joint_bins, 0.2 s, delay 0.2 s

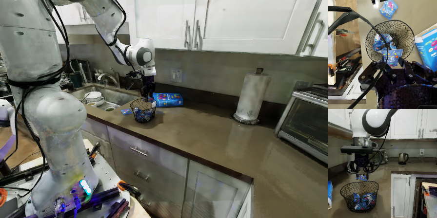R joints 12 4 7 -131 1 136 91, 498 174 150, 1 3 -100, 95 31 2, 54. Camera -26 -487 501, 63 63 -45, 71 -71 1

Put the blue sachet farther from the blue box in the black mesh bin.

130 134 127 127 126 135 132 40
